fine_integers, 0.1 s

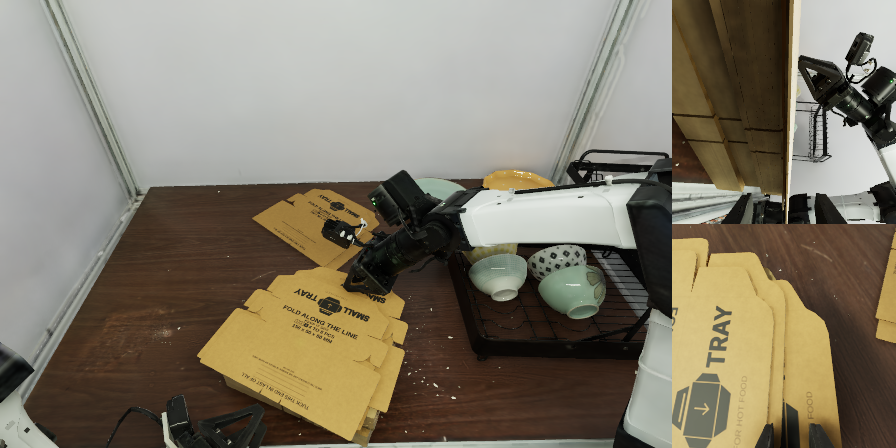R 291 -34 115, 20 60 -78, 91 -41 -8, 23. L 53 103 104, 77 -63 -10, 9 -5 99, 40. Camera -191 -15 654, 76 1 -65, 0 -100 -2
29080,-3359,11475,-22204,-13907,-7179,2261,5287,10306,10396,15436,7441,6464,3994

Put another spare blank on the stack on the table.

27616,-2280,11474,-21849,-14336,-7062,2296,5305,10333,10370,15441,7449,6470,4032
